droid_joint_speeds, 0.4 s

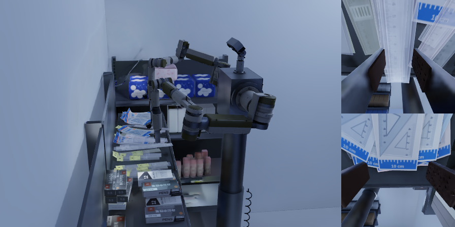R joints 13 48 -102 -80 -97 -119, 466 -305 72, 1 -1 -100, 0 -100 1, 83. L joints -10 74 -89 -102 93 -75, 460 121 46, -3 -1 -100, 3 -100 1, 38. Camera 566 1774 793, -10 -93 -34, -99 11 0

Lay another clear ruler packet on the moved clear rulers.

[0.00, 0.00, 0.00, 0.00, 0.00, 0.00, 0.00, 0.01, -0.04, -0.02, 0.00, 0.00, -0.05, 0.68]
